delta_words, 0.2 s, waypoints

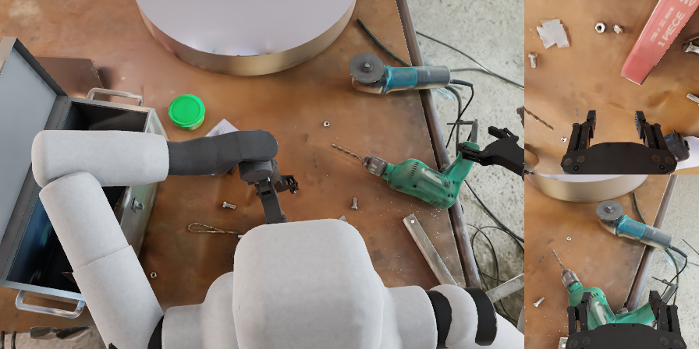R 443 898 436, -37 59 71, 88 -2 47, 72. L 29 1040 371, 21 97 8, -96 22 -15, 51. Camera 1151, -1 93 37, 100 1 0

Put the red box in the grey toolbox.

L right 1 down 24 near 28 tipaway 2 cw 15 tipleft 8 open 1
